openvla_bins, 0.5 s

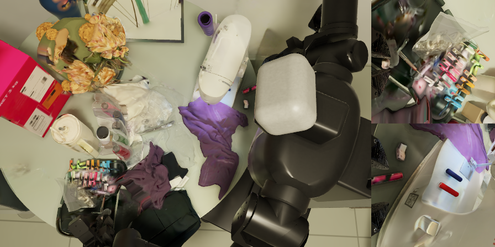R 330 -210 1247, -66 32 68, -20 -95 26, 46. L -302 348 1075, -24 -20 95, 82 -56 9, 15. Camera 1258, 0 -28 -96

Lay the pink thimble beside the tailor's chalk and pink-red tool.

163 97 94 122 113 171 164 173 88 95 155 126 142 0
